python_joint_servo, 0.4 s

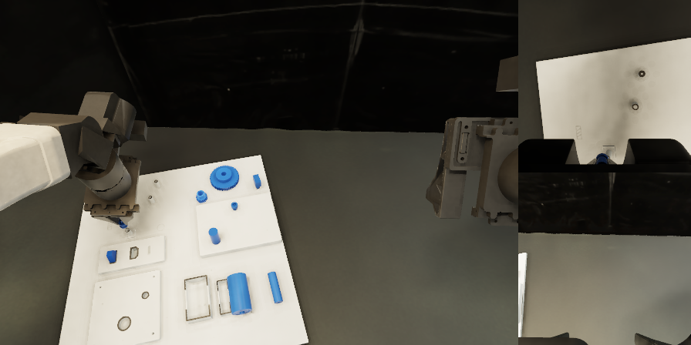R joints 1 72 70 -41 1 1, 336 -250 218, 73 -1 -68, -1 -100 0, 73. L joints -5 110 82 -46 -15 -7, 380 256 54, 28 24 -93, 11 -97 -21, 10. Camera 131 -18 539, 59 5 -80, 3 -100 -3
right.servo_j([0.009, 1.258, 1.229, -0.717, 0.017, 0.009])
right.gripper.move(0.073)
left.servo_j([-0.079, 1.923, 1.433, -0.806, -0.262, -0.128])
left.gripper.move(0.010)

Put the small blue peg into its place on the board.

left.servo_j([-0.089, 1.914, 1.417, -0.799, -0.247, -0.140])
left.gripper.move(0.000)
